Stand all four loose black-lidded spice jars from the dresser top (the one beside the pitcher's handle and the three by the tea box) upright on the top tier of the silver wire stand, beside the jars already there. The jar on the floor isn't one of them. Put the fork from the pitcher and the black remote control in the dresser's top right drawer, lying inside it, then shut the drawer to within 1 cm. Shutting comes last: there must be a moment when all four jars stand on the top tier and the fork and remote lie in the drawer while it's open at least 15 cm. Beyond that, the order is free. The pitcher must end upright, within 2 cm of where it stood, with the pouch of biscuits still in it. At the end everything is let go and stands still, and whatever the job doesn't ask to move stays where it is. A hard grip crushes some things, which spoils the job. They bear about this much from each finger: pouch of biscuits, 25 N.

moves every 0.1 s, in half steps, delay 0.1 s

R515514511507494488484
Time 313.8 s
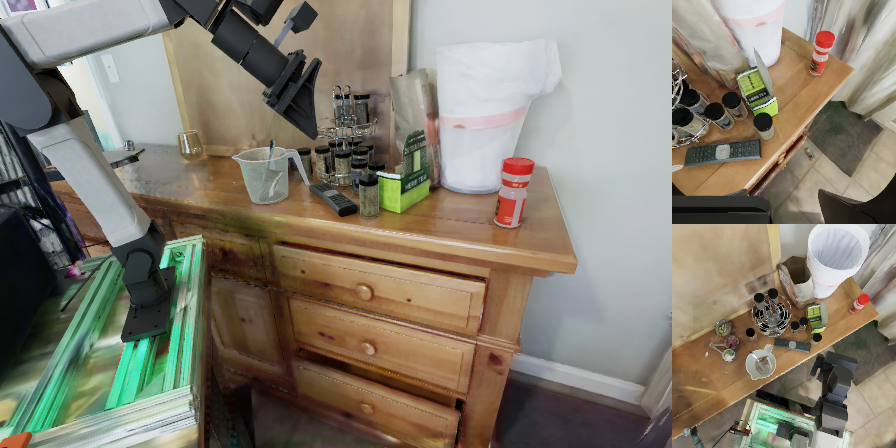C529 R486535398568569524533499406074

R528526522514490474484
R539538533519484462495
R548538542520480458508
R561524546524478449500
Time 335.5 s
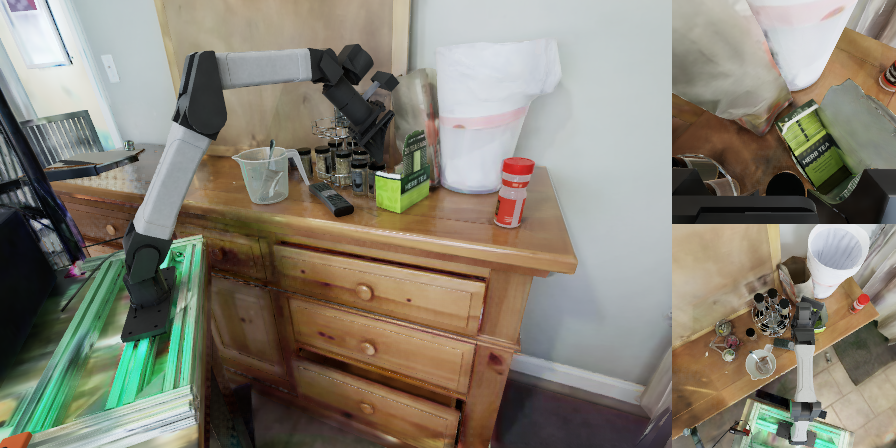C529 R521564445565574519524504403050

R506532500499494502500
R504530499499496504500
R504526499499496504500
R504522499
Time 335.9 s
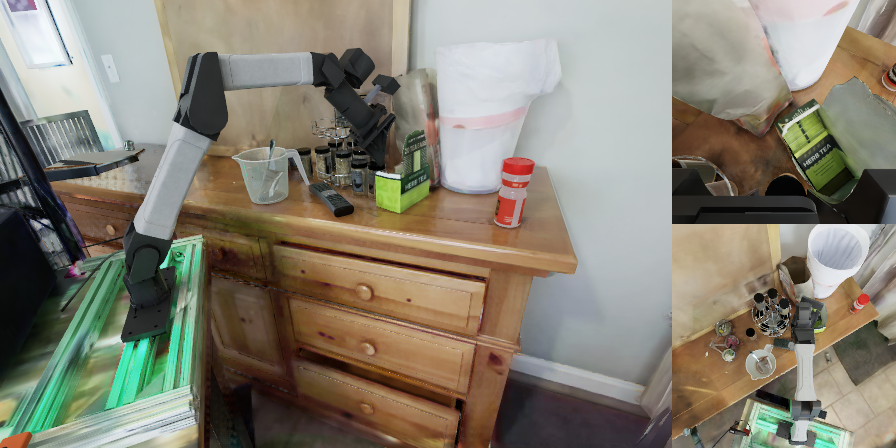C529 R522565445565574519524504403050

R504520499
R504520499
R500520500
R498516500
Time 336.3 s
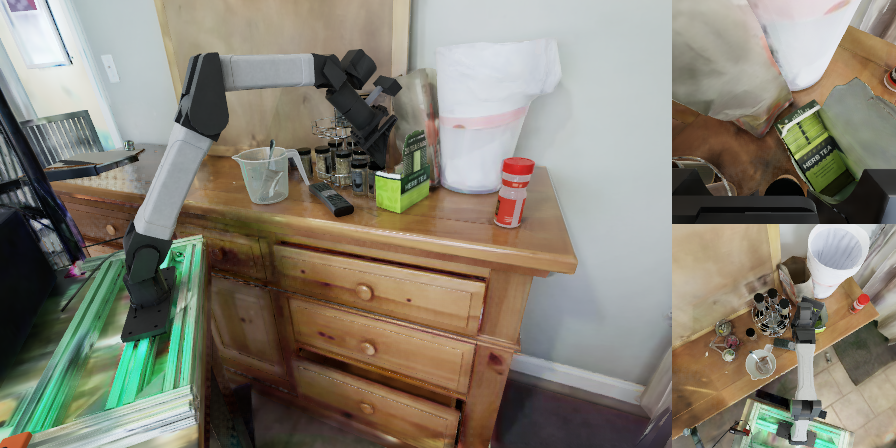C529 R523567445564575520525504403050

R498506500
hold
R500494502
R500494502
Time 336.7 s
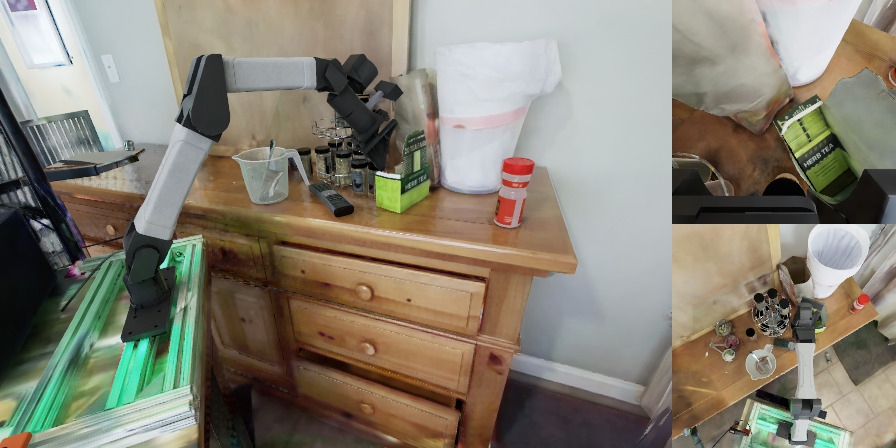C529 R522568445563575520526504403050

R500496502
R500494502
R500496502
R500496502
R500496502
R500496502
R500496502
R500496502500500500460
R500496502500500500460
R500496500500500500460
R498496499500500500460
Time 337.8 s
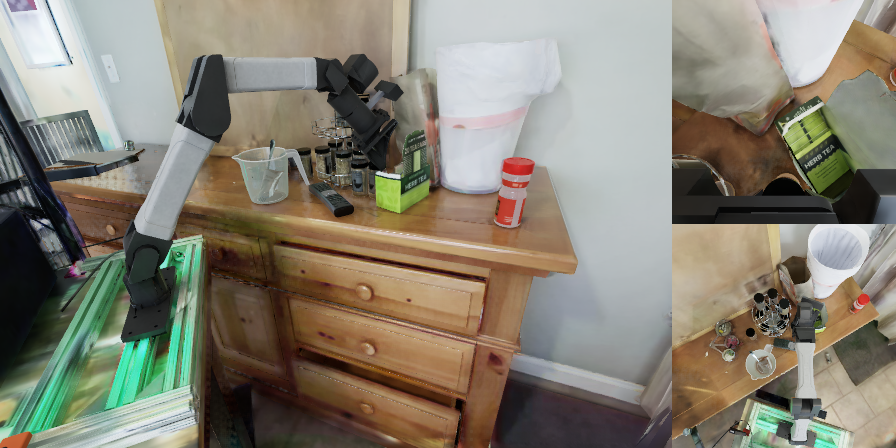C529 R523568446563575520526504403041

R498496499500500500460
R498496499
R498496499
R498496499
R498496499
R493472489498498500490
R489448482496498501490
R486408477499492494490
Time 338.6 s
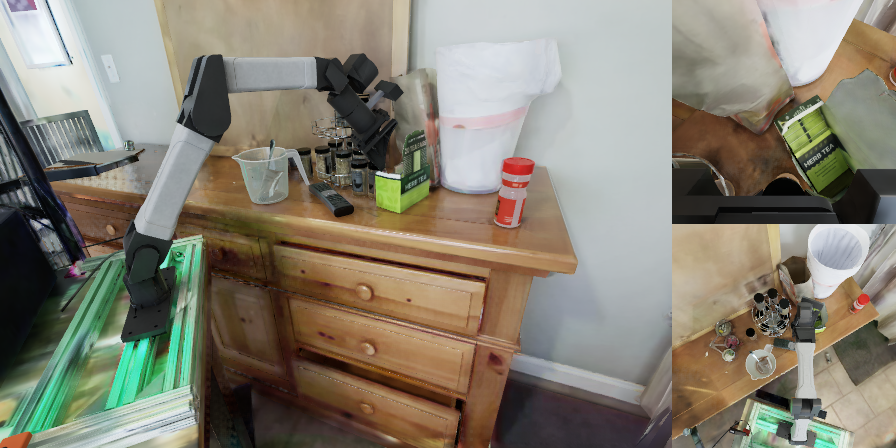C529 R522566445562576519526503404041

R487384472500488485490
R470376464502480483490
R452360458503472481490
R435342465509462479490
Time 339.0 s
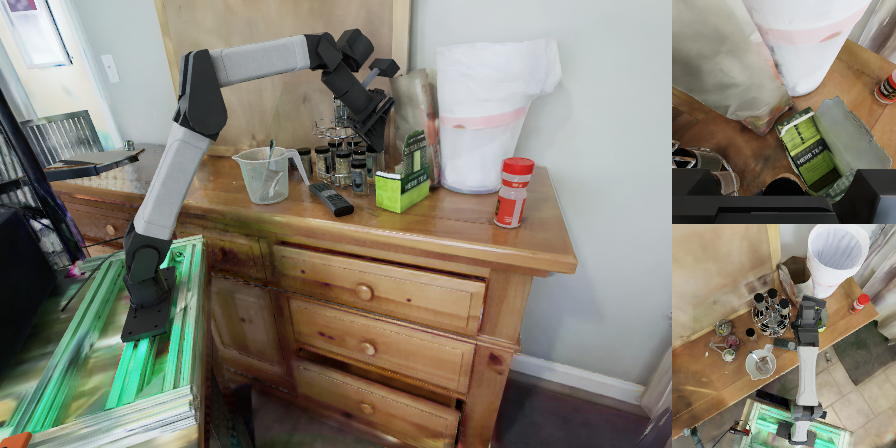C529 R520552442564573524533502406041

R423340472511454479490
R410364488510448483490
R404390504509446485490
R401414525507446486490
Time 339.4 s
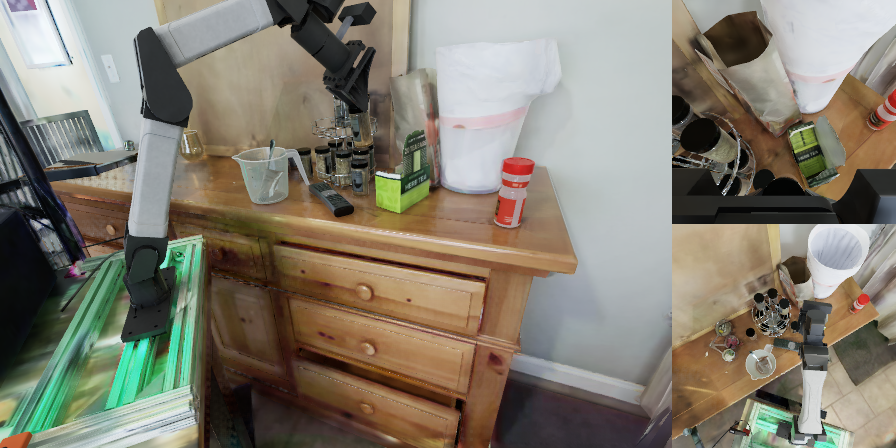C529 R508529439564564543553504415041

R400424538509446485490
R419444556509448485490
R439466567507452488490
R463486559504462491490
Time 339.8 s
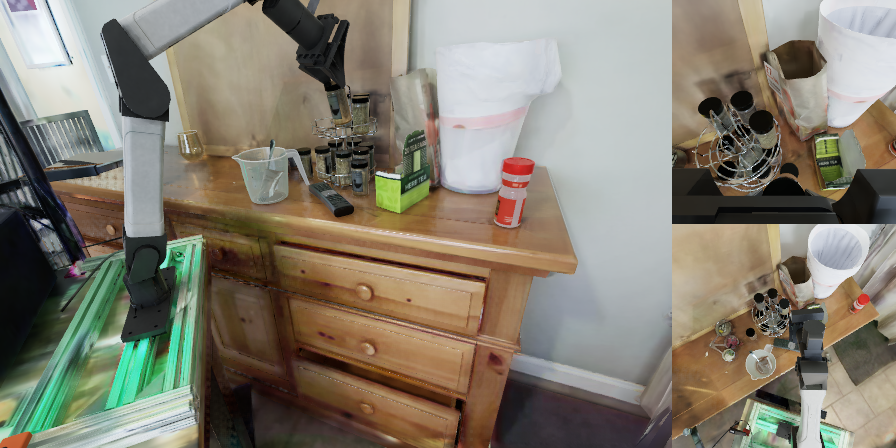C529 R496519445555558560572504431041

R487496553504470491490
R502498547504476491490
R510498547506480490490
R511496545506482490490
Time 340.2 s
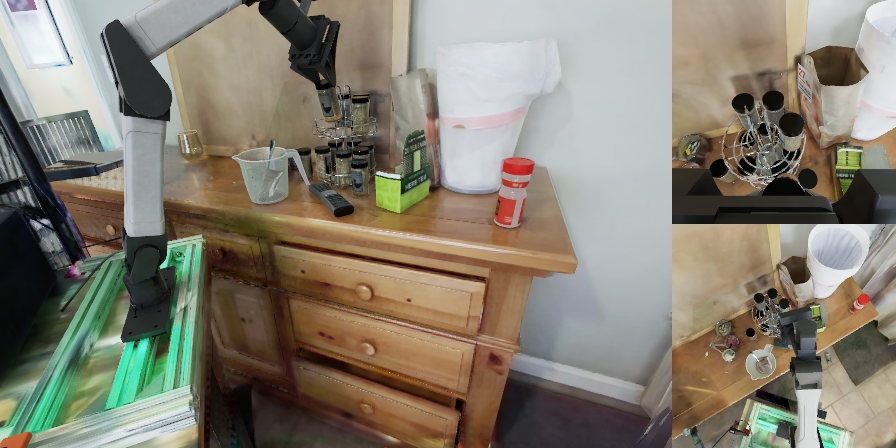C529 R494520451548557566579503439041

R510492541506484490490
R509486537508486490490
R509486535508488490490
R508488533506488490490
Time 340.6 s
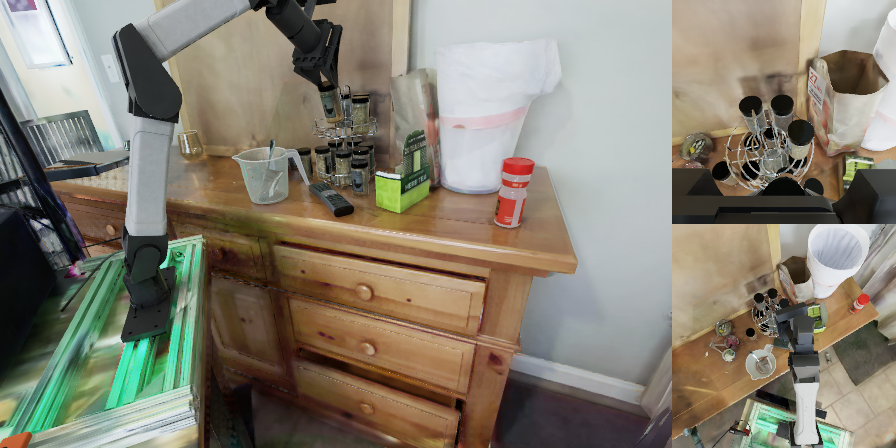C529 R494521455545557569583503444041

R509490535506488490490
R509490529506490492490
R507492519504494493490
R508490515504496493490
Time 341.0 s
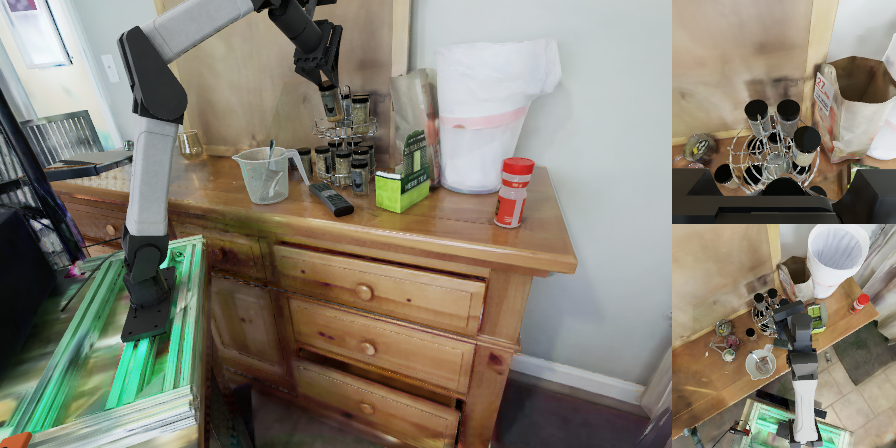C529 R494521458542556572585502448041

R507490513504496493490
R508488515506496492490
R508488515504496493490
R507490513505498495490
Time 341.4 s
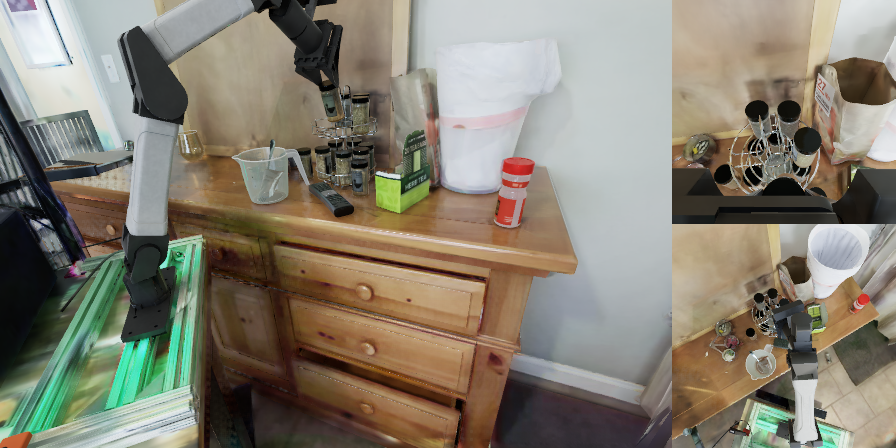C529 R495520458543554572586502448041

R504496509
R503498505
hold
R500504500
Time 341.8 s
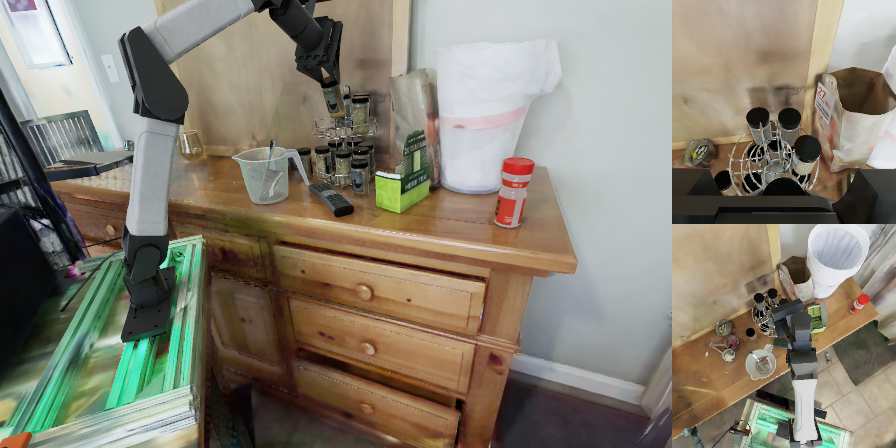C529 R495519459543552574586501449041

R500506498
R500506498
R500506498
R500506498
R500506498
R500506498
R500504498
hold
